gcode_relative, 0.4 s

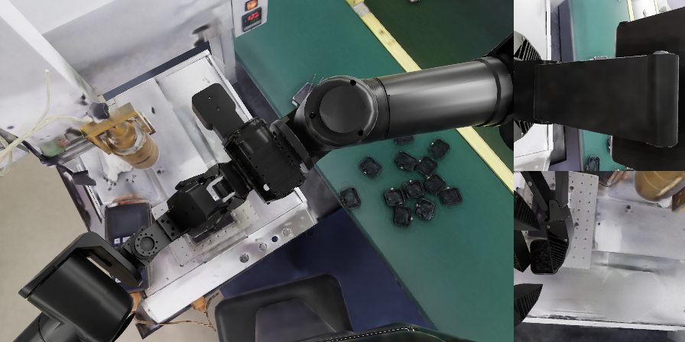R 357 38 153, 17 18 -97, 42 -90 -10, 57. L 362 40 125, 44 -72 -54, -89 -39 -22, 38. Camera 208 38 754, 25 -6 -97, -23 -97 0

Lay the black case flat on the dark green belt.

T1 G91 G1 X1.0 Y1.9 Z-9.4 A0.0 B0.0 C0.0 S58.0
T2 G91 G1 X0.0 Y0.0 Z0.0 A0.0 B0.0 C0.0 S26.1
